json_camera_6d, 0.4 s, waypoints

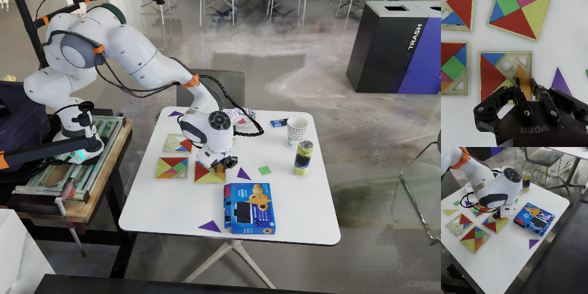R -2 89 1268, 0 50 87, 100 2 -1, 29. Camera 920, 0 -76 -65
{"arm": {"position": [-0.002, 0.089, 1.268], "rotation": [0.020, -0.868, 0.497, 1.000, 0.019, -0.006], "gripper": 0.029}}

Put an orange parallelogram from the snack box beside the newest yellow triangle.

{"arm": {"position": [0.002, 0.094, 1.265], "rotation": [0.010, -0.872, 0.490, 1.000, 0.012, 0.000], "gripper": 0.026}}
